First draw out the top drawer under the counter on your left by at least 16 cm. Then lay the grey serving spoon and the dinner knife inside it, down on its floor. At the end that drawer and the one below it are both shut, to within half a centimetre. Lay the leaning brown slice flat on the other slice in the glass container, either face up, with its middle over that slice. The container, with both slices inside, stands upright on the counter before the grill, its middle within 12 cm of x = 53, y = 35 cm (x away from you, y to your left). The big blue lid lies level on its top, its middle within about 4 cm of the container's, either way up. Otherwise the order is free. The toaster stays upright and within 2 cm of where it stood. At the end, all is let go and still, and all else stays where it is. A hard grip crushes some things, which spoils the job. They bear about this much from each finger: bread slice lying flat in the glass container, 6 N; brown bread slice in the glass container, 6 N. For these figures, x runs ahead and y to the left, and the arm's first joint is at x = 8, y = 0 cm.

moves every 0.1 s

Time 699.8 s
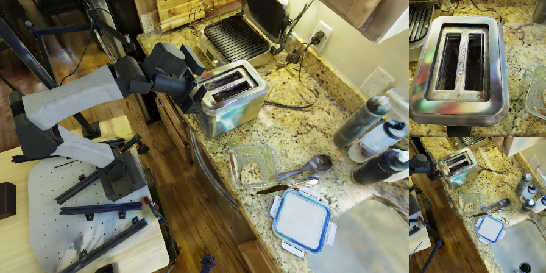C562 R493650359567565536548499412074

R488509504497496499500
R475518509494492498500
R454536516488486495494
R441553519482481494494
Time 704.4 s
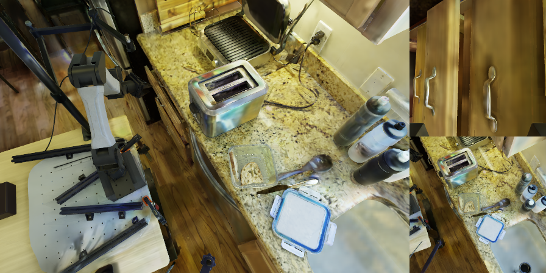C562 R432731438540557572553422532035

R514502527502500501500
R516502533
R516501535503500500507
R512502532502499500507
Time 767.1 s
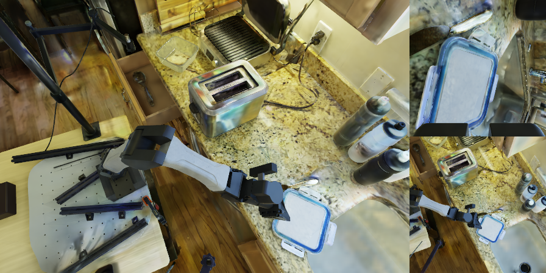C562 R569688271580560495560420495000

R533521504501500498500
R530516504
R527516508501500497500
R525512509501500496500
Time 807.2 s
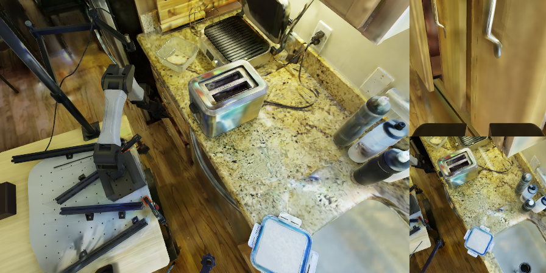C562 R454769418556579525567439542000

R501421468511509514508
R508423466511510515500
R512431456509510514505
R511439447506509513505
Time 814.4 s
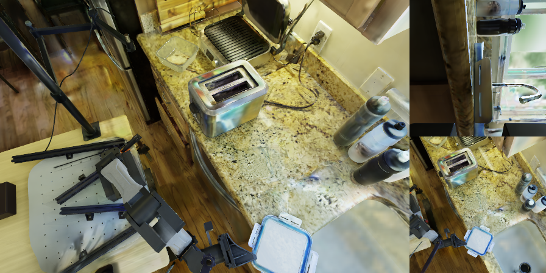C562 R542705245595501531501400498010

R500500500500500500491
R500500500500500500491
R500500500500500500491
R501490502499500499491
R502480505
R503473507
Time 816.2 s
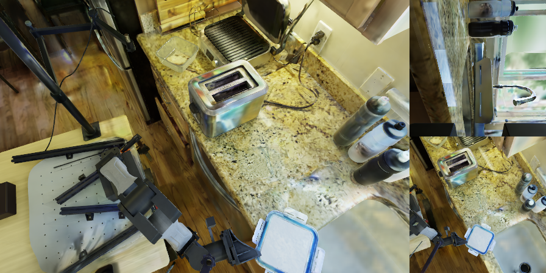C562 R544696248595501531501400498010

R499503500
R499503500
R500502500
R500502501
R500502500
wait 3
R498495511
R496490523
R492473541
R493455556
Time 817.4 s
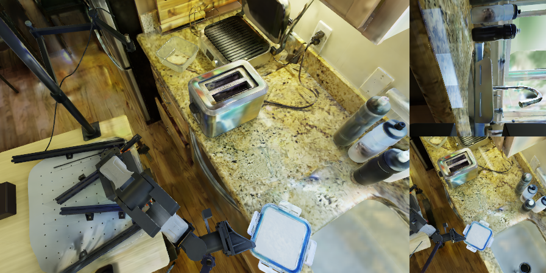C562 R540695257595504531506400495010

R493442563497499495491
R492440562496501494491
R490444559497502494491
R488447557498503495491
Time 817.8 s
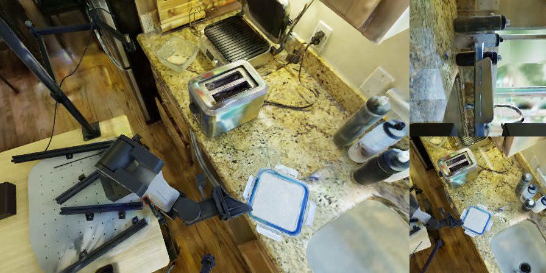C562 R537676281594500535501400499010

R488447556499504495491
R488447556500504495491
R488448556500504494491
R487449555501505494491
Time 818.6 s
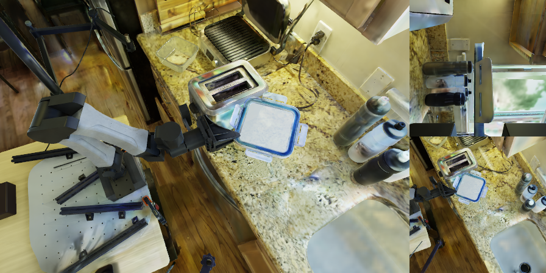C562 R526644327591494541494400499010

R474483557502496502491
R472489558501493502491
R468495559501490502491
R465501559500487502491
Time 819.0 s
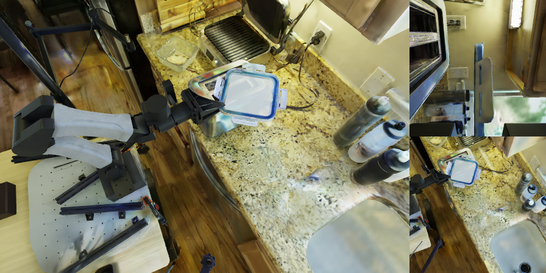C562 R515640350584496554496400498010

R463506560499484503491
R462507562499483502491
R462505563499482501491
R461506564498481501491
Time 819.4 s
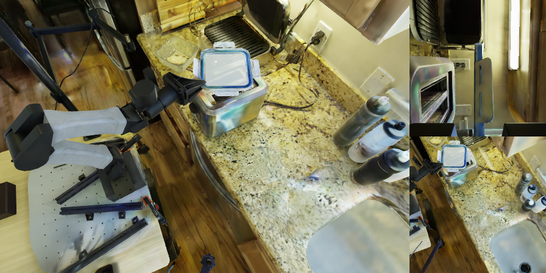C562 R501641372570498572498400498010

R461508563498482502491
R462510564497482502491
R462520563495484502491
R461523561495486502491
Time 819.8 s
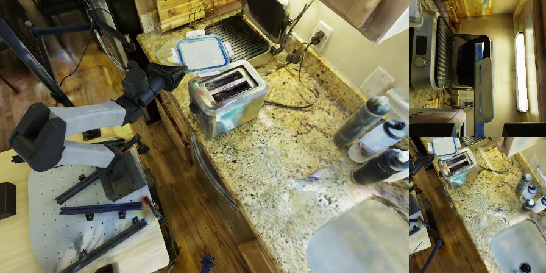C562 R485647394551504586502400503010

R459529555495490501491
R459537550495494500491
R461549540494500499491
R462562531491504500491
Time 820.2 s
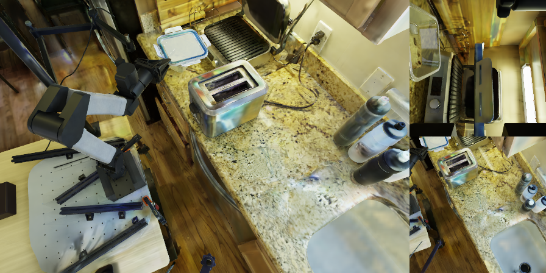C562 R468658412539506592502400506010

R464569523490507500491
R466568519492509499491
R473550527498514498491
R480535536503519498491
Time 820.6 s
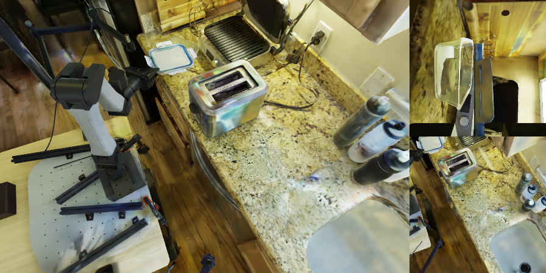C562 R453679421543513590501401514010

R494508550511525499491
R504492555516529500491
R510496544510528500491
R509509531501524500491
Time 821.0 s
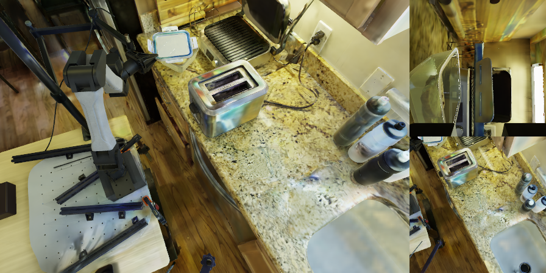C562 R452678440562502578500400502010

R507516513498516500491
R504512504499510500491
R502508500500505500491
R500506503501503501491
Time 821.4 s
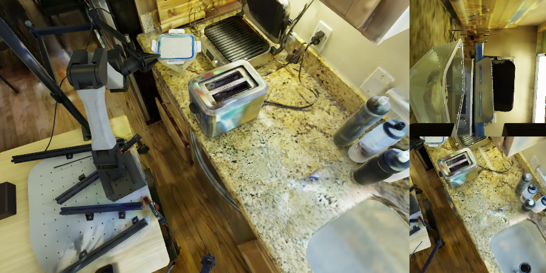C562 R453680441570503572500400504010

R499506504
R498506505
R498506504
R498505503
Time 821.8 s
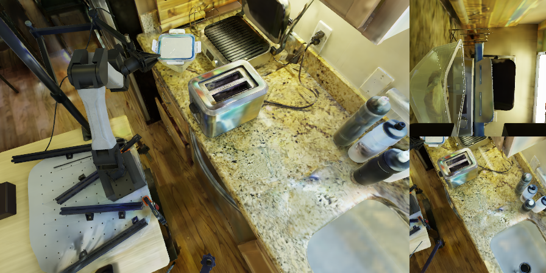C562 R453681442571503571501400503010

R499503502
hold
hold
hold
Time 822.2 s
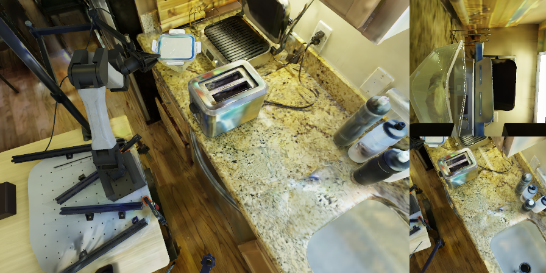C562 R453681442571503571501400503010

hold
R500506506500502499491
R499510511500503499491
R499512512500504498491
R499508507499503498491
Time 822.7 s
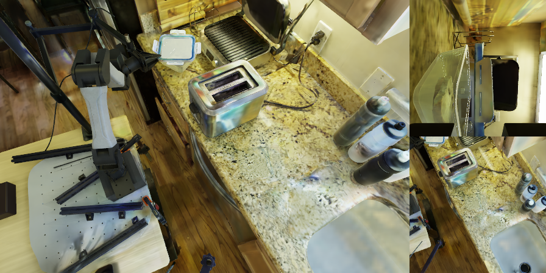C562 R452684446572502569501400502010

R500505504499502498491
R501503502
R501505502499502498491
R501506502
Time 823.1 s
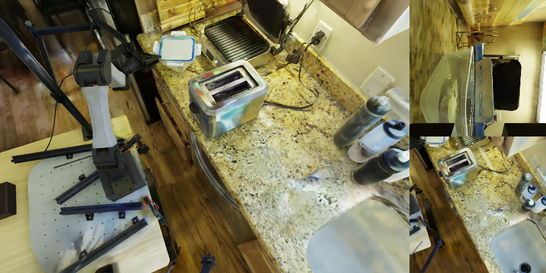C562 R452688447574503568501400503010

R501506501
R500505500
R500505499500500499491
R500504499
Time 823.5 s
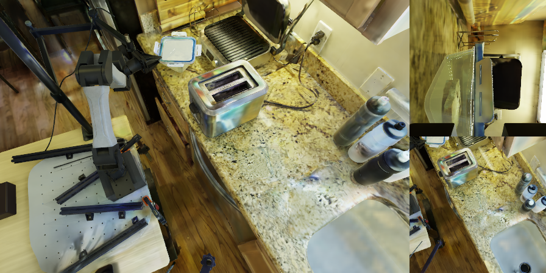C562 R452689448574501567501400502010

R500503499
R500503499
R500503499
R500503499
R500502499
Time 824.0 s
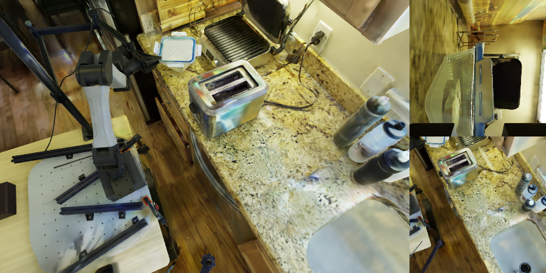C562 R452689448574501567500400501010

R500502499
R500502499
R500502499
R500502499
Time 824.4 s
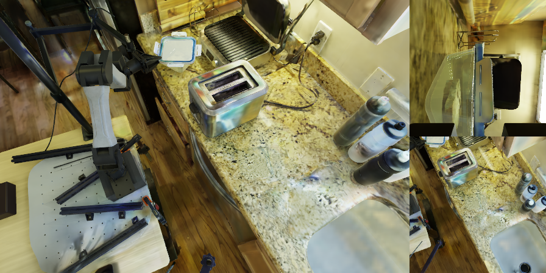C562 R452689448574501567500400502010

R500502499
R500502499
R500502499
R500502499499500499540
R500502499499500500540
R500501499500500500539
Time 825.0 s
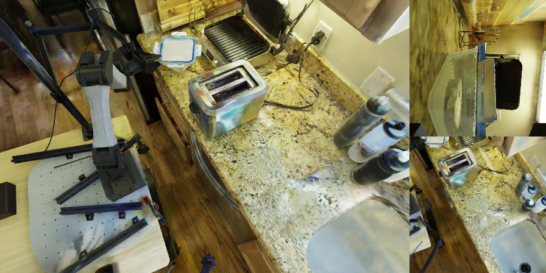C562 R452690448574501567499400503046

R500499499501500500517
R500499499
hold
hold
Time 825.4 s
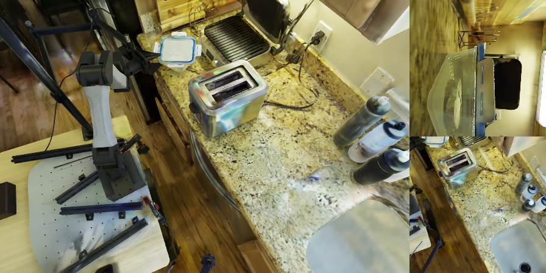C562 R452690448574501567499400502054

hold
hold
R494497495500500501500
R489494490500499503500
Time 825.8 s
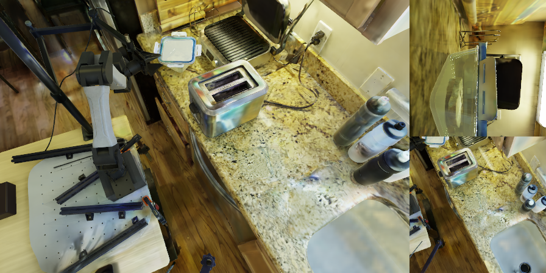C562 R452690447574501567499400503054

R484490487500499504500
R482481487502500506500
R482471488506500507500
R483468488508501507500
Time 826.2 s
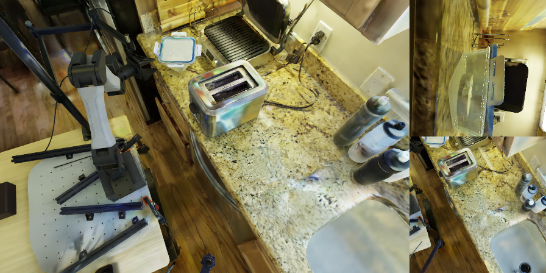C562 R445691442572509569502401511054

R486472488508501507500
R490478489505501506500
R492482490504501505500
R494483492503502505500
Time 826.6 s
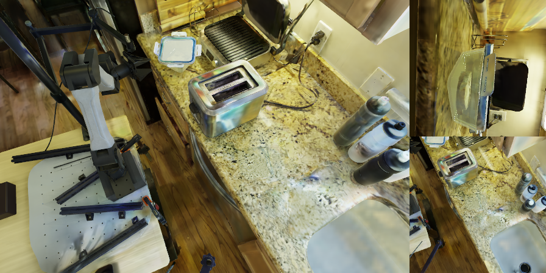C562 R441689438571513569505401513054

R494483493503502504500
R495482493504502504500
R495482493504501504500
R495482493504501504500
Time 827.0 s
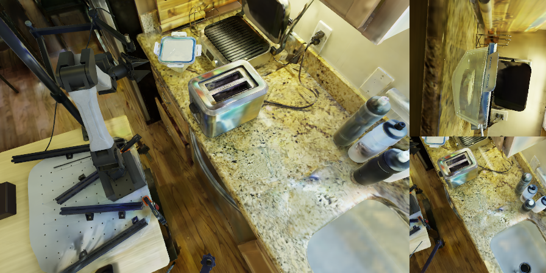C562 R439689436571516569506402517054

R496482496505501503500
R498483498506502503500
R500484499505502503500
R501484499505502503500
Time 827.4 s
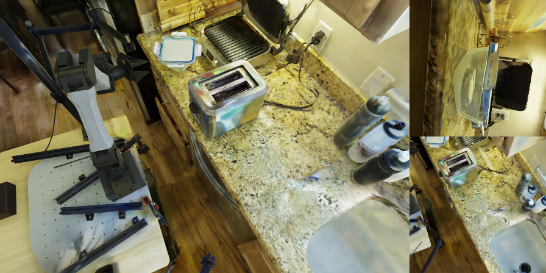C562 R438689435571517569507402517054

R501483500506501502500
R501482500506501502500
R501485500505501502500
R501492500503501501500
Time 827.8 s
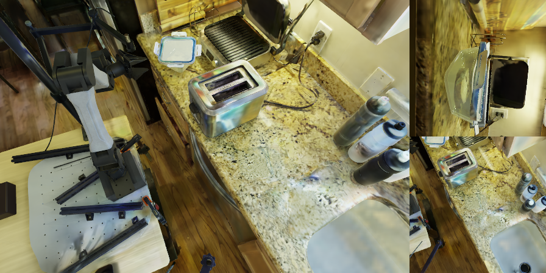C562 R438685435571515569509401512054

hold
hold
hold
hold
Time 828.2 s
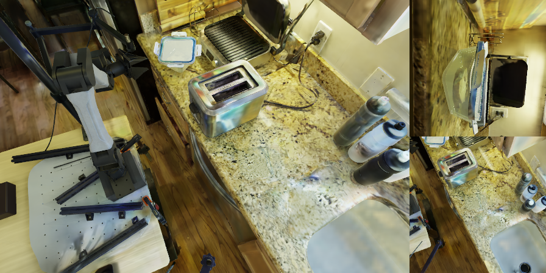C562 R438684435571515569509401512054

hold
hold
hold
hold
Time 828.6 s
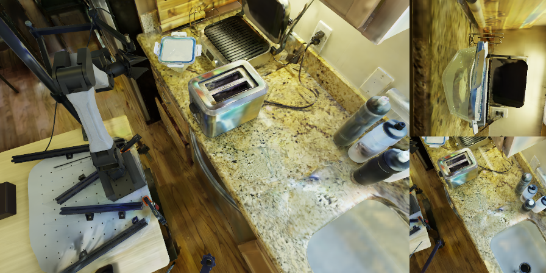C562 R438684435571515569509401512054

hold
hold
hold
hold
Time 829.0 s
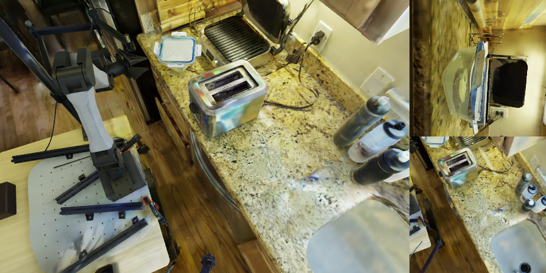C562 R438684435571515569509401512054

done
